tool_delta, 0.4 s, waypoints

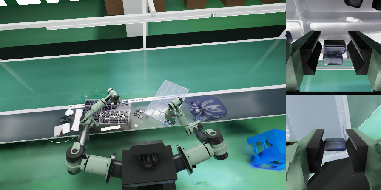R 224 1324 586, 9 100 4, 75 -4 -66, 25. L -303 1335 816, 0 97 23, -100 0 1, 31. Camera 1361, -2 83 56, 100 3 0

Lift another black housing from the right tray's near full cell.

R501500495500500500495 L500499487500500500499
